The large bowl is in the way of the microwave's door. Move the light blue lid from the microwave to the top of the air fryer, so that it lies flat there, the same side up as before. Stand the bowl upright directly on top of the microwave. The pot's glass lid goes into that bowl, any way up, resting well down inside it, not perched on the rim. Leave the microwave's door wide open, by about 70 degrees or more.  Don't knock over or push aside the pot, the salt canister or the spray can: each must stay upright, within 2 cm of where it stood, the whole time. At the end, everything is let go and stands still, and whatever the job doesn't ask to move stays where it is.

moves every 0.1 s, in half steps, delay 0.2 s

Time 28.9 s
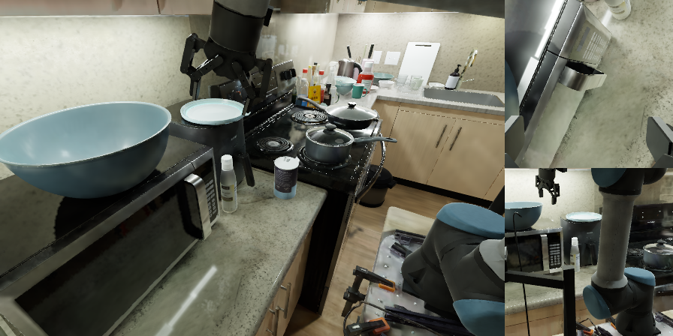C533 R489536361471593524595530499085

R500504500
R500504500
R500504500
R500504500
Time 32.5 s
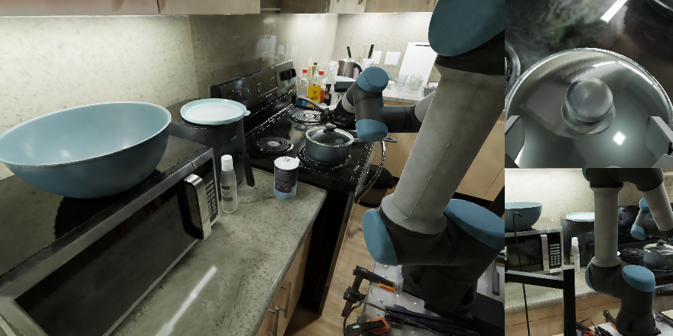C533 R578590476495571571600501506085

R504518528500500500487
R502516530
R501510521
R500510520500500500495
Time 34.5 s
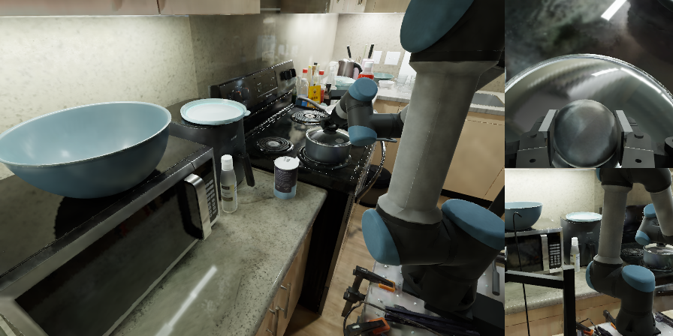C533 R578600488495571570600501506038

hold
hold
hold
hold
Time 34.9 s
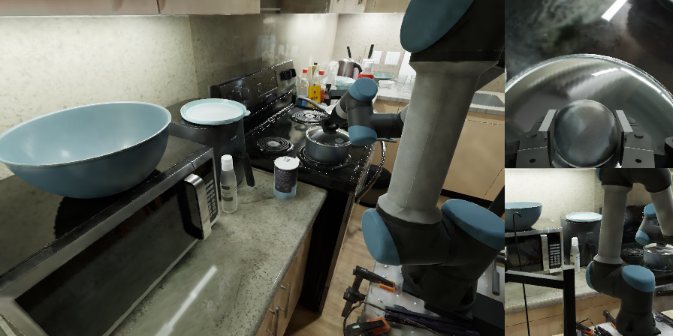C533 R578600488495571570600501506038

R500488500
R500476500
R500464500
R500462500
R500462500
R500462500
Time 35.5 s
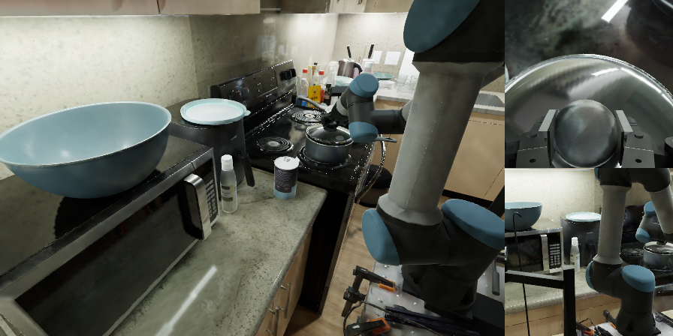C533 R578596488495571570600501506038

R500468500
R500480500
R500492500
R500494500
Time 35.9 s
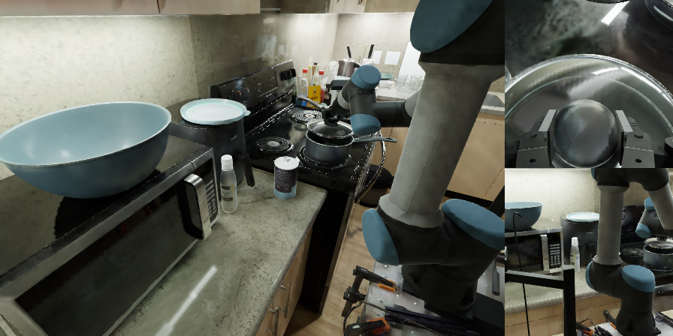C533 R578591488495571570600501506038

R500494500
R500496500
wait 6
R484490495501496498490
R442462481501490498490
R380422453503478500490
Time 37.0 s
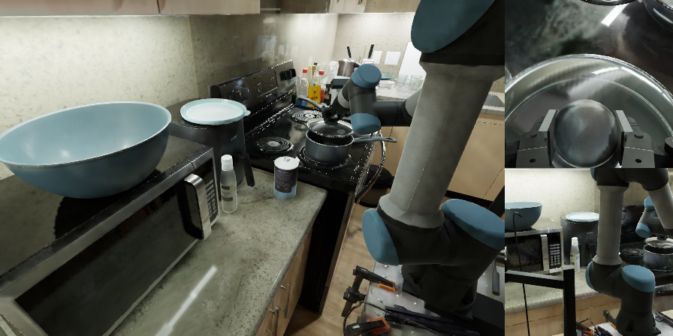C533 R578591488495571570600501507038

R323380415504468501490
R287350370504460501490
R356394402504472501490
R356384369504470501490
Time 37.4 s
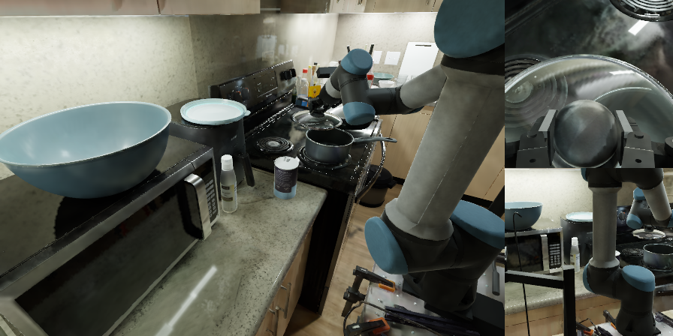C533 R550572474482569570597501524038

R353368327504464501490
R369380342504468501490
R396382327503468502490
R417382303503466502490
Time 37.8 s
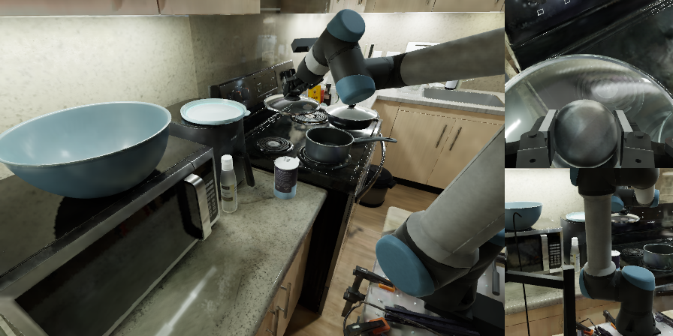C533 R524549446467567566590500544037

R426392320503470502490
R459408333503472502490
R479418340503474502490
R482404310503470502490
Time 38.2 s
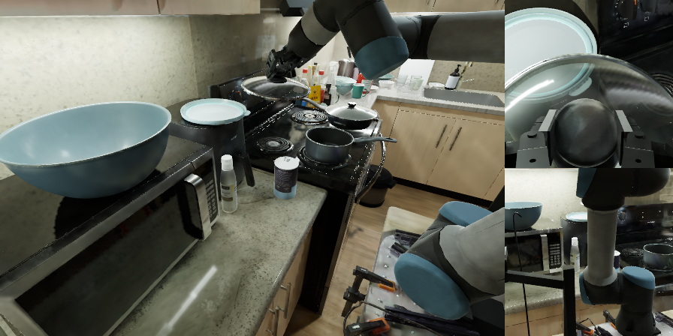C533 R513533419456566561582500558037

R497442379502482501490
R500474447499492502490
R501494488
hold
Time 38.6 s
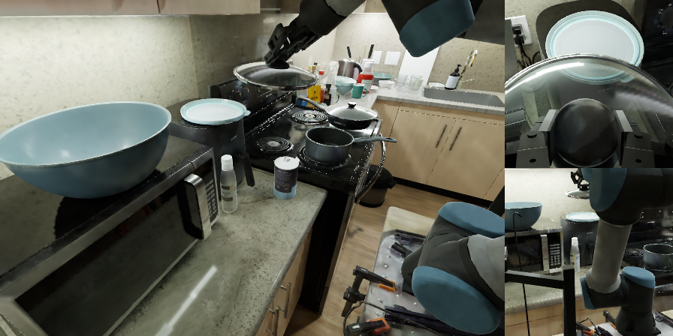C533 R511520393447565555572501569038

hold
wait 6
R487500500
R454492500502496501490
R404482497503490502490
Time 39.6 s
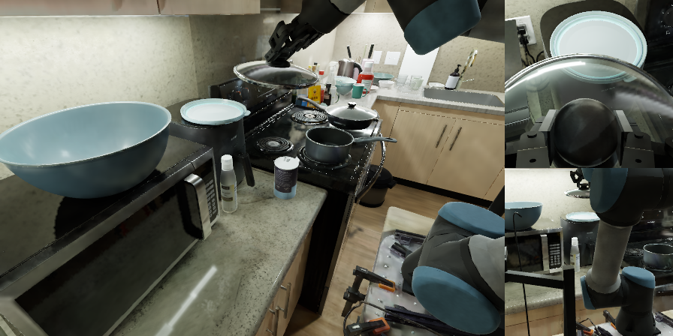C533 R511520393447565555572501569038

R351476487505484504490
R308482468505480504490
R276496444505478504490
R258514415505476504490
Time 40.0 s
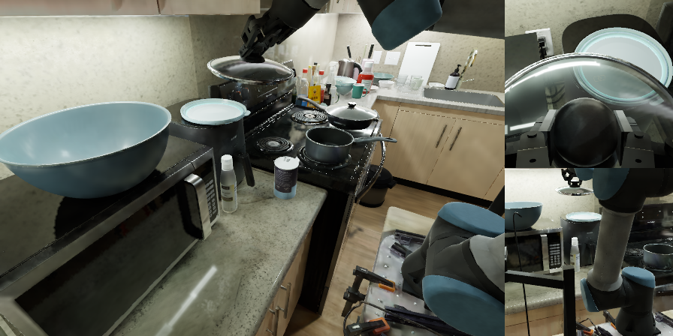C533 R488516391441562552566501575038

R258532388504476505490
R276546368504478505490
R311554365501480506490
R354550381502484504490
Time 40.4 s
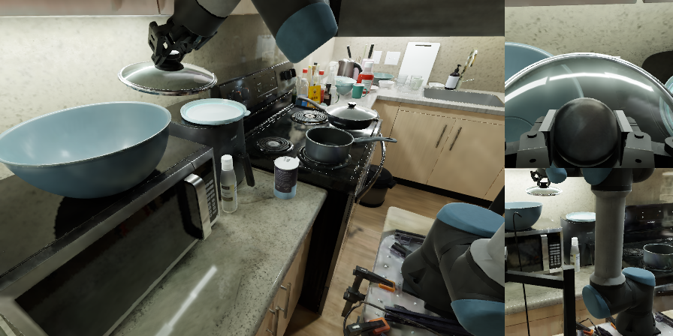C533 R446521374432559544555500584038

R409536418500490503490
R459518461
R489506489
hold
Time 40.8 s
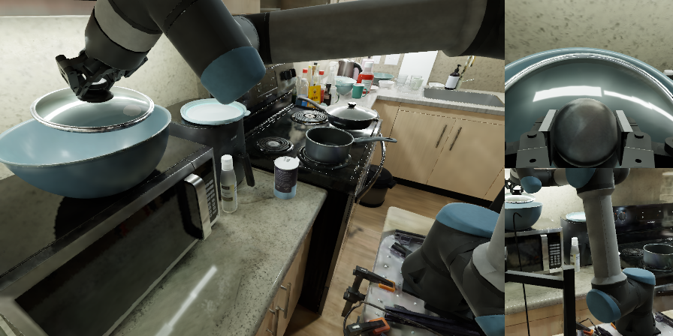C533 R426528357428558539548501588038

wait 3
R485554506496500495490
R464656518491500483490
R459700524487500477490
R475638516491500483490
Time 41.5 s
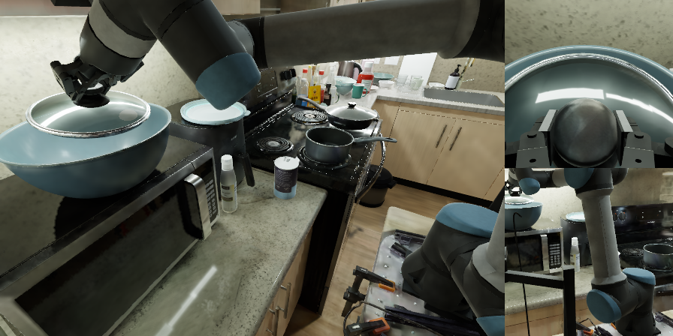C533 R423542359432563537548501588038

R495546506496500495490
R502504501
hold
hold
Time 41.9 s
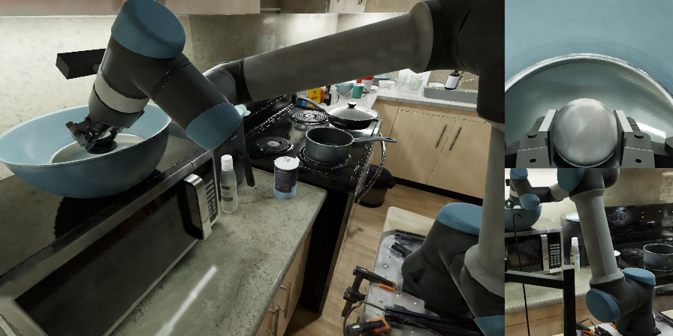C533 R421554360435567536548501587038

R499512502498500496490
R498522503496500495490
R495528504496500492490
R496524505496500495490
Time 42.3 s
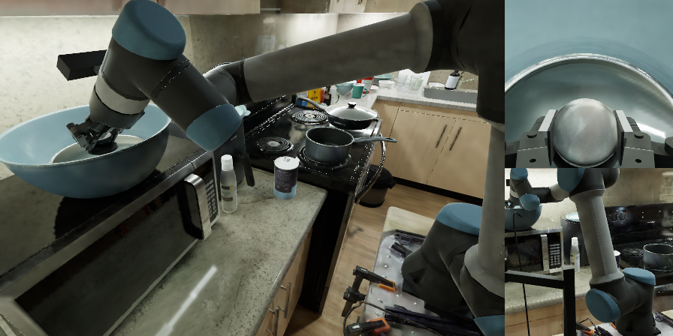C533 R420555360436568535548501588038

R496522502496500495490
R498516503
R499514502
R498510503
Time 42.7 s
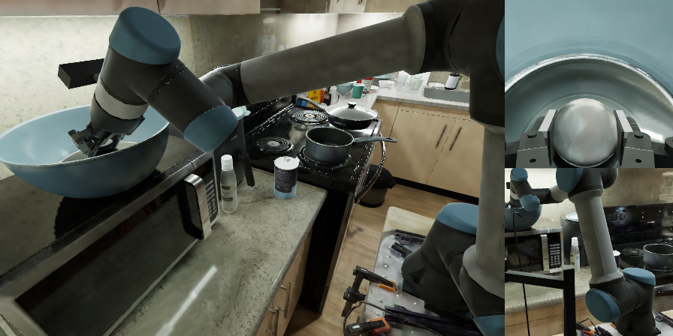C533 R420559360438571533548501588038

R499510502
R499512502
R499510502
R499508502501500498529
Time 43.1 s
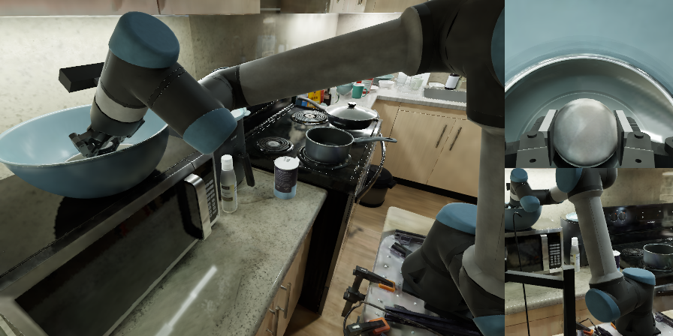C533 R420560361438571533548501588038

R499506502501500498529
R499504502500500500529
R499504502500500500521
R500506500500500500508
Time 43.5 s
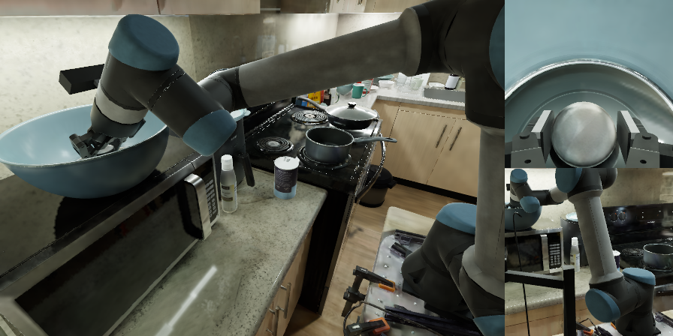C533 R420560361438571534548501587058

R500506500
hold
hold
hold
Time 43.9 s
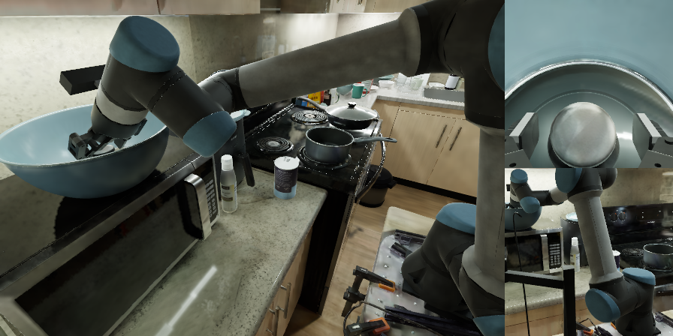C533 R419561361438571534549501587066

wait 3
R505490496500500500519
R510480493500500500519
R515470491500500500518
R516464492500500500506
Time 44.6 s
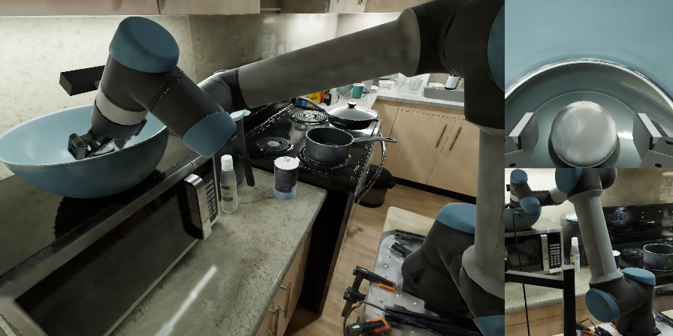C533 R420560360438571534548501587080

R511470496
R507476498
R503484500
R503486500
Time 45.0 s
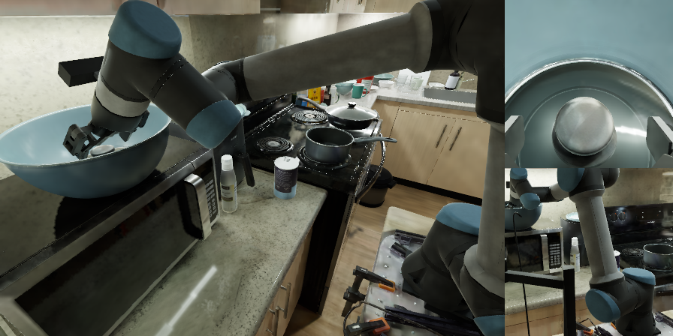C533 R422557359439572534548500588085

R503486500
R503486500
R502490501
R500494500
hold
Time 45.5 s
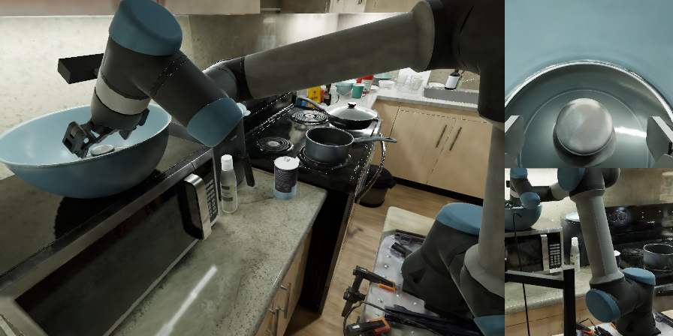C533 R422556359438571534548501587085

hold
hold
hold
R512490501
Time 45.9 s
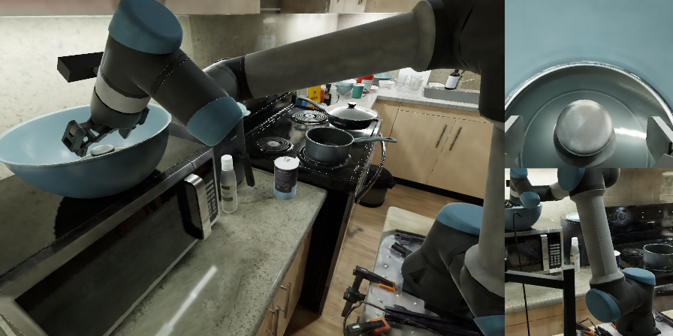C533 R422555359438571534548501587085

R541466499500494500500
R586434496498486499500
R629412490498480499500
R660406482500476497500
R675414473501476498500
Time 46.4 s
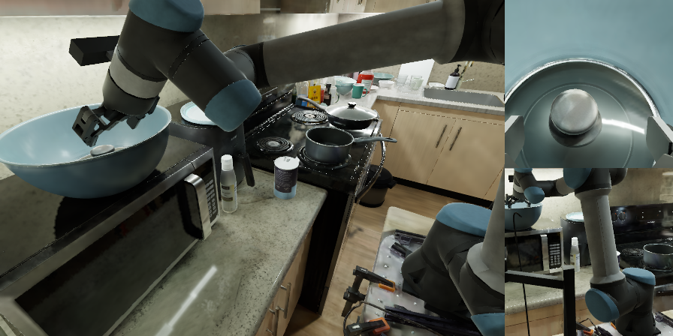C533 R438543358436571528541501591085

R676430464500474500500
R660450462499478502500
R628470465500480500500
R582488475500488500500
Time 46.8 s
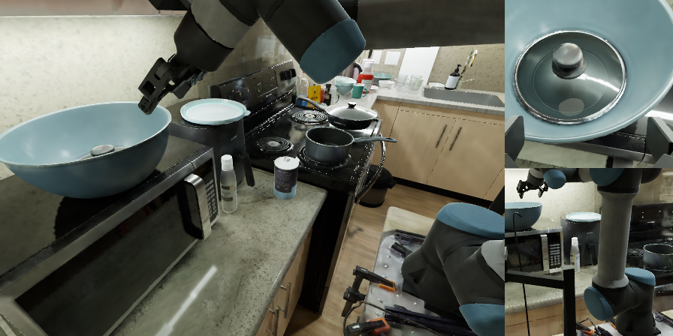C533 R468530352432571518527501596085

R537500488501494498500
R510508497
R499508502
R499508502
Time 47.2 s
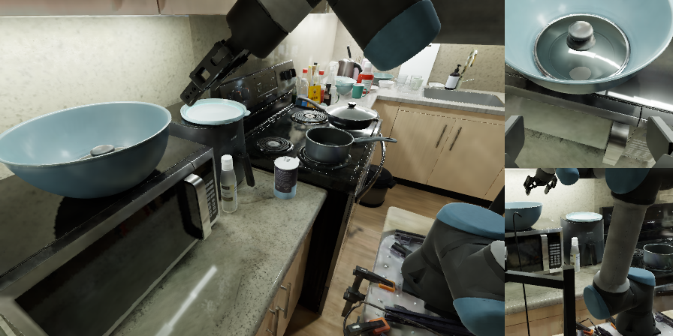C533 R476528349431571516523501597085

R499508502
R499508502
R499506502
R499506502
R499504502
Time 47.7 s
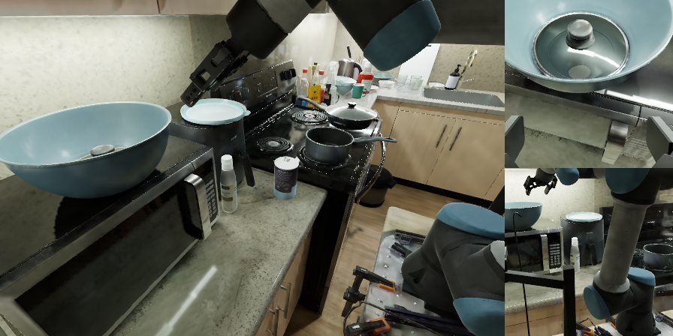C533 R476529350431571516523501597085

R498504499
hold
R495514504500498500500
R486548515500490497500
R475596526500480493500
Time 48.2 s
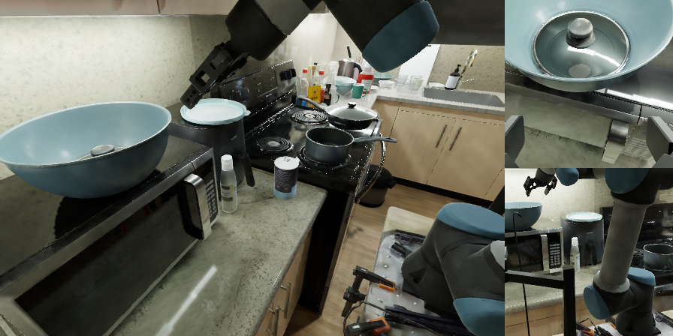C533 R475530350431571515522501597085

R470644540500468490500
R472676546499462492500
R487694550498456496500
R502696547496456502500
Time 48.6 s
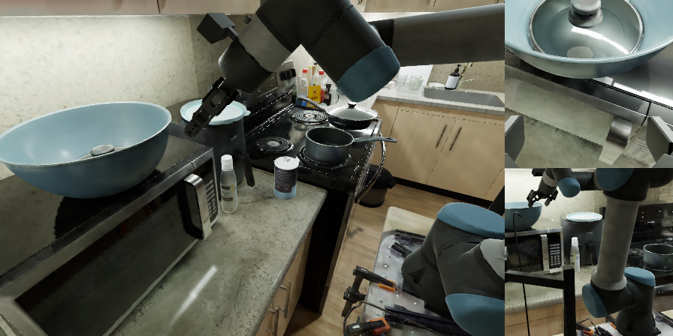C533 R471552356433574504506500600085

R520686540495456506500
R530666530496460512500
R538638519496464515500
R540608510497472518500
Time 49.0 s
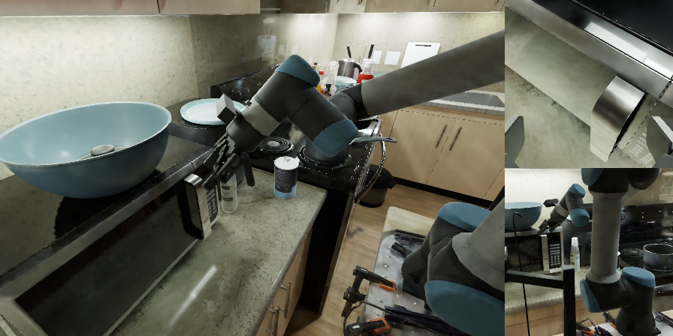C533 R473585363433572484479502598085

R535574504498480516500
R524544501499488512500
R510518500501494506500
R503506500
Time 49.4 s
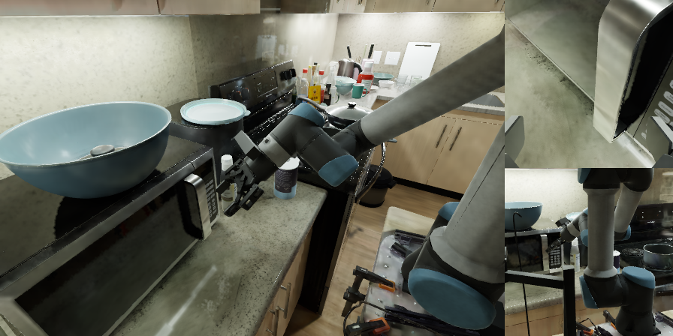C533 R479601364429565473465501594085

hold
hold
hold
hold
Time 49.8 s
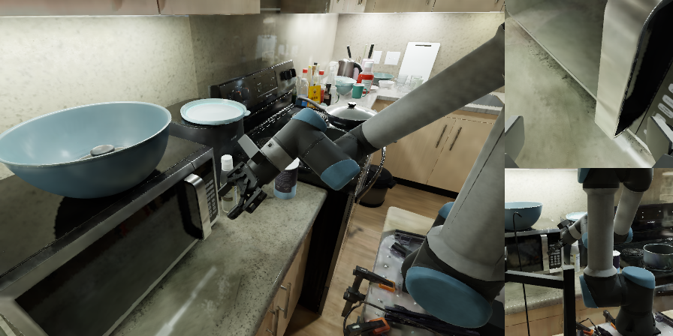C533 R480601364429564472464500593085

R488500496
R479500491
R469498488
R469498488
R466496489
R466498489
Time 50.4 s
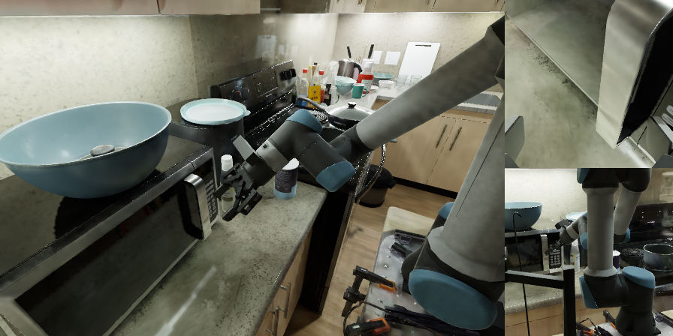C533 R475601363429565472464501593085

R470496490
R478498493
R484496495
R485496496
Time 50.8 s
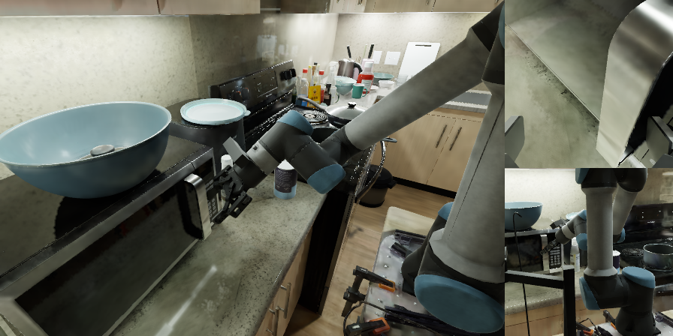C533 R471602361429565472464501593085

R485496496
R493496492
R500498487
R512496481
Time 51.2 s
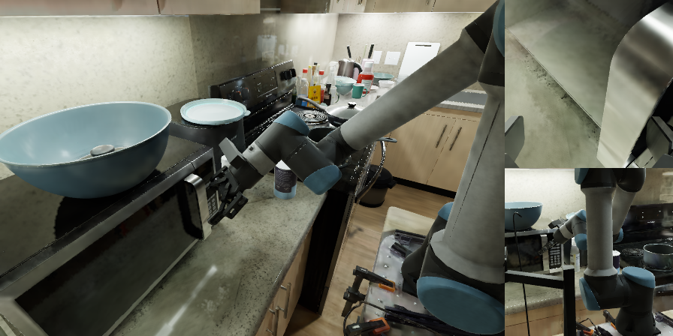C533 R469602359429565472464501593085

R519496479
R524494478
R524494478
R525494477
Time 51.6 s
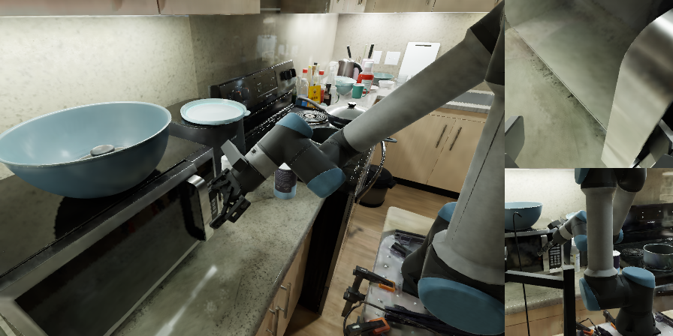C533 R472602357429565472464501593085

R525494477
R525496477
R524496478
R524496475
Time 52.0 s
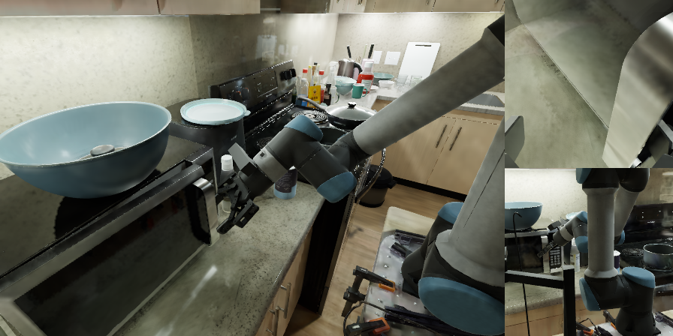C533 R476602353429565472464501593085

R524494475
R522494474
R522494474
R522494474
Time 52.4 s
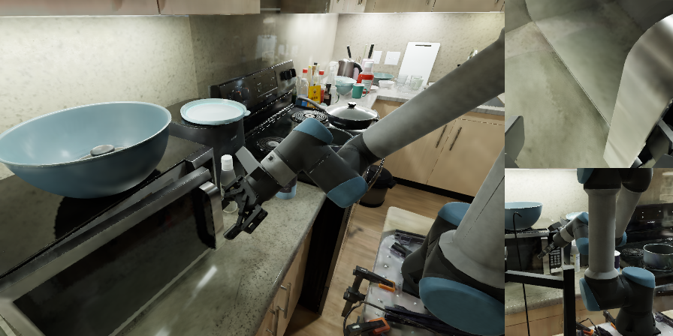C533 R480602349429565472464501593085

R524496473
R522496474
R522496474
R521494476
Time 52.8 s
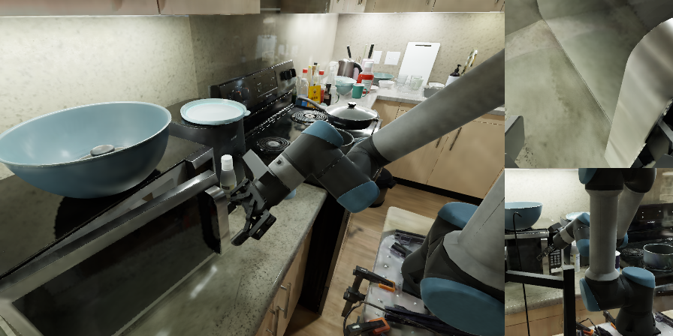C533 R484602344429565472464501593085

R521494473
R519496472
R520496470
R521496473
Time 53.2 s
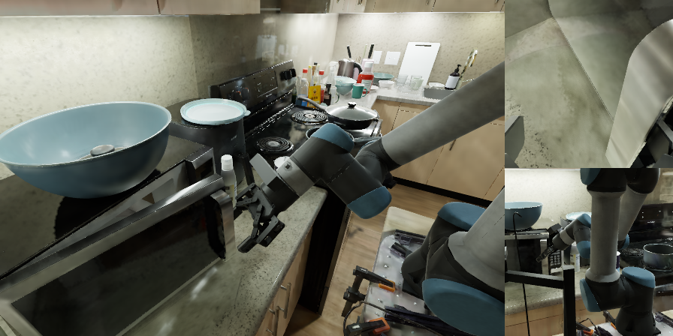C533 R488602339429565472464501593085

R522496471
R519496472
R519496472
R523496487
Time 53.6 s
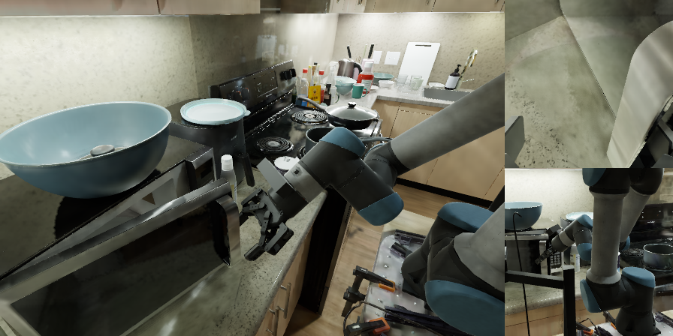C533 R492602335429565472464501593085

R528496504
R530496513
R529496515
R526496512
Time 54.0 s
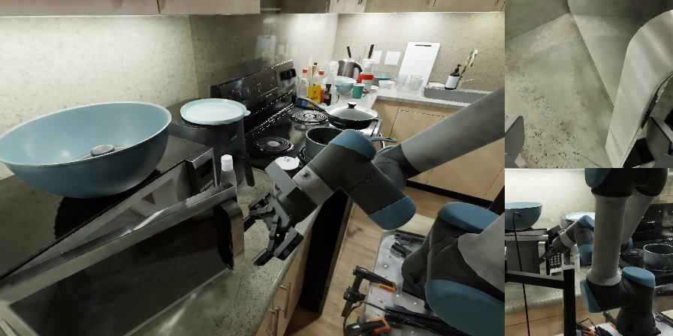C533 R496602334429565472464501593085

R518494519500498500485
R515494524500496500485
R511494529501494498486
R502492530501494498479
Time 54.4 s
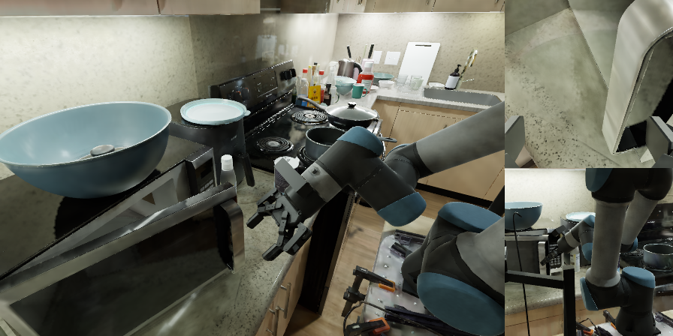C533 R500601337430565471463501593071

R494490531502494497479
R489488534501494498479
R493490522503496500493
R490490523503496500479
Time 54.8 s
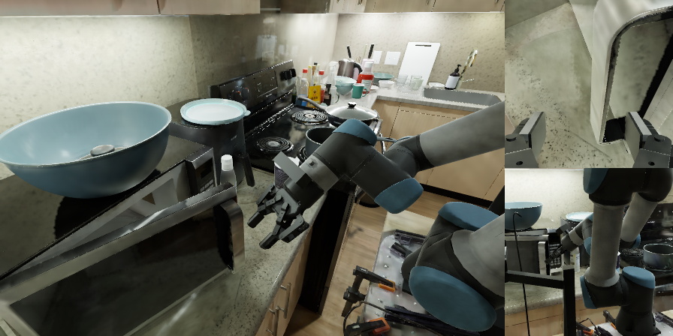C533 R500601342432567469460501592049

R490490523501494498479
R487490533502492497479
R493492522501494498495
R491492521503496500479
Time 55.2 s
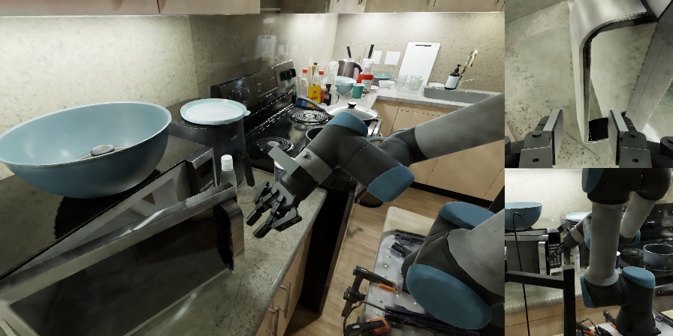C533 R499600347434568467456501590028

R490492523501494498479
R486490532502494497479
R483490532502490497485
R481490531502490497493
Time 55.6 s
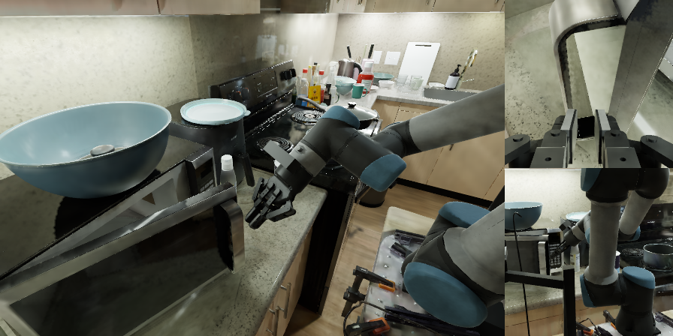C533 R497599351436569465453501588007

R480490530502486497493
R479490527502488497500
R485492519503492500500
R484492518503492500500
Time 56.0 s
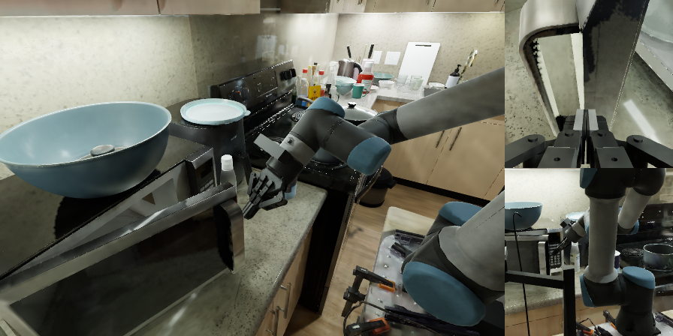C533 R494598355441571462447501585001

R483492519504488498499
R476490525504484495499
R476490525504486495499
R477490520502488497499
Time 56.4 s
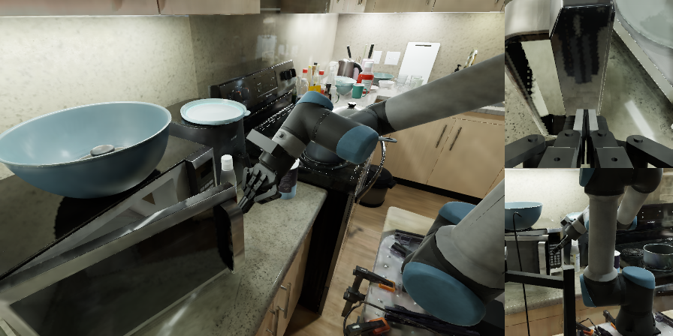C533 R491597359445572459441501581001

R477490517504486498499
R475490516504484498499
R473490519505484496499
R473490519504484495499
